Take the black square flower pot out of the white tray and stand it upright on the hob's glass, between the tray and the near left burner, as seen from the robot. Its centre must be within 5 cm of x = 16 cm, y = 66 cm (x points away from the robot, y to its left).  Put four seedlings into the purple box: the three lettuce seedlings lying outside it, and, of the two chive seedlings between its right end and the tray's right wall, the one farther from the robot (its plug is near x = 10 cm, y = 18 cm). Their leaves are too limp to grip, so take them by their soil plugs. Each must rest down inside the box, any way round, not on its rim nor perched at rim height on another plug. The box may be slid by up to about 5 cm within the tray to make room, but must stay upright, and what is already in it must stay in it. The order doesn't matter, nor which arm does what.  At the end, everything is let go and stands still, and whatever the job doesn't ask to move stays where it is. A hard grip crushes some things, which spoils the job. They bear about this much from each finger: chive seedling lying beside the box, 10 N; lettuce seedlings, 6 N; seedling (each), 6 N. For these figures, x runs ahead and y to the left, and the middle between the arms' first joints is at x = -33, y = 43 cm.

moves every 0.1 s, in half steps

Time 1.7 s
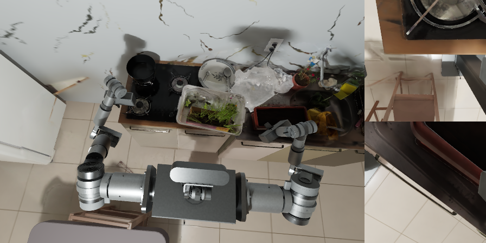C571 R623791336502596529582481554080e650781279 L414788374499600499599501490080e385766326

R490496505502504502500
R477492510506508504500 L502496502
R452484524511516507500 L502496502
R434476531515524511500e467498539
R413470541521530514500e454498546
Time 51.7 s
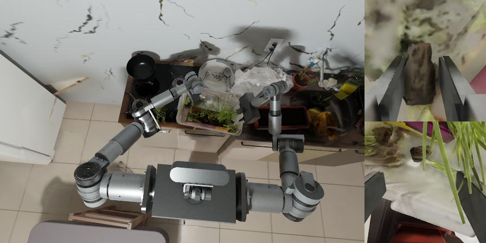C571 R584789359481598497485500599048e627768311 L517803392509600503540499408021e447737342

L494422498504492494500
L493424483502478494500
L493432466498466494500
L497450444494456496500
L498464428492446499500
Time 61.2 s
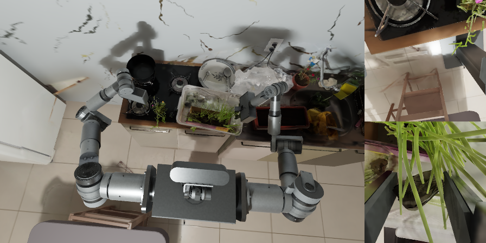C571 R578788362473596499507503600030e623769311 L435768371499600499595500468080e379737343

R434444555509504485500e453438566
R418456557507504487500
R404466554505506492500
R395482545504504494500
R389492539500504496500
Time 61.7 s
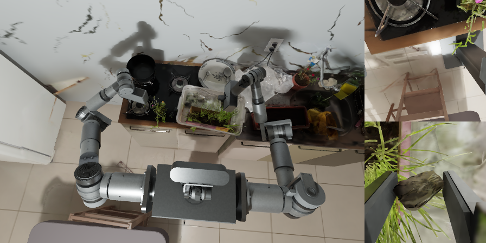C571 R555780376482598504514498599030e606755324 L435768371499600499595500468080e379737343

R386498535498506498500
R386498531498504498500e398460510
R389500515498504496500e396462502
R382502500498504494500
R400510478497504488500
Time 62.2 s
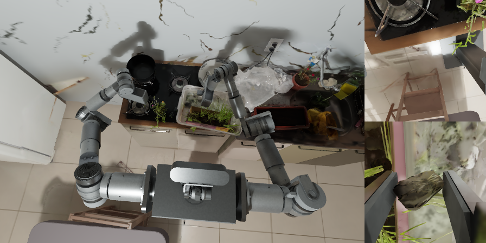C571 R528782381488599504521499598030e581746325 L435768371499600499595500468080e379737343

R408514455495502488500
R436520451495500486500
R457524445495500486500
R479520462497500490500
R490514475500498494500
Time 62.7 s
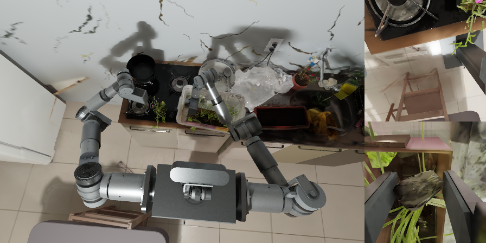C571 R516786371499600501522500598030e566744320 L435768371499600499595500468080e379737343

R497506488
hold
hold
hold
R500506498
R500510498
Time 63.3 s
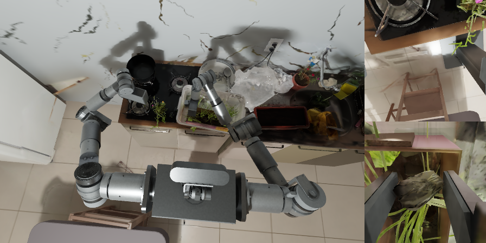C571 R515788370500600501521499598030e566746319 L435768371499600499595500468080e379737343

R500526498
R500538498
R502552498
R500560498
R502552498
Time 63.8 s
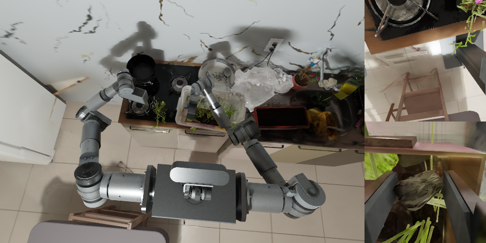C571 R514797369499600501521499598030e567751316 L435768371499600499595500468080e379737343

R504546498
R502528498
R502514498
R500506500500502500505
R500502500500502500505
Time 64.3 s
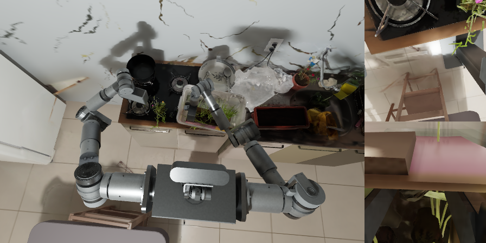C571 R515804369500600501522500598034e567753315 L435768371499600499595500468080e379737343

hold
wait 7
R500492500
R500484498
R500460500
R500440500
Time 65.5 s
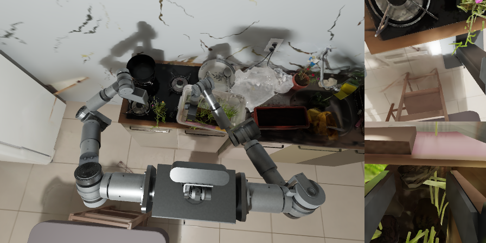C571 R516799369500600500522500598034e568751316 L435768371499600499595500468080e379737343

R507420509502500504500
R513406517503500508500
R525402530503500518540
R533400541506500524540
R540414545508502523525
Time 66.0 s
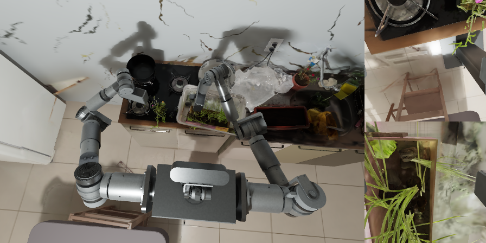C571 R520775375486599503522500598076e573744323 L435768371499600499595500468080e379737343

R538424545506502524506
R527448530503502518500
R513468515503500512500
R509486509
R502496502
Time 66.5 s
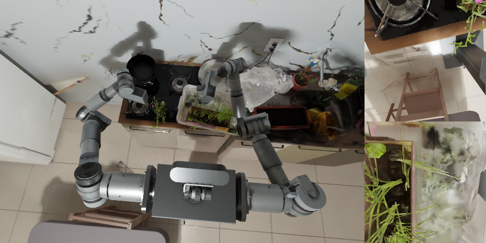C571 R526765381475597506522499598080e576742325 L435768371499600499595500468080e379737343

hold
hold
hold
hold
hold
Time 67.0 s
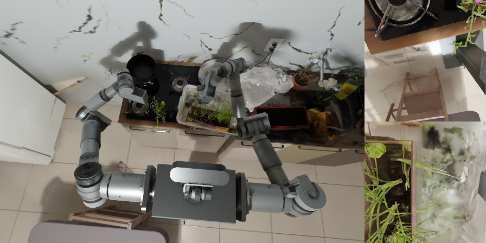C571 R526765381475597506522499598080e576742324 L435768371499600499595500468080e379737343

hold
hold
hold
hold
hold
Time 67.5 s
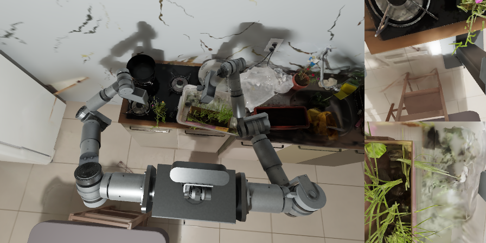C571 R526764381475597506522499598080e576742324 L435768371499600499595500468080e379737343

hold
hold
hold
hold
hold
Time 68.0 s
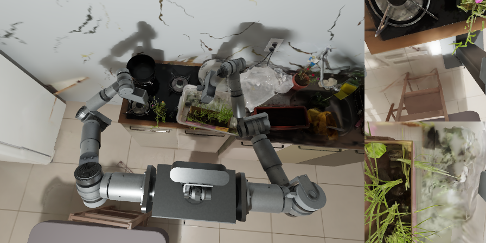C571 R526764381475597506522499598080e576742324 L435768371499600499595500468080e379737343

done
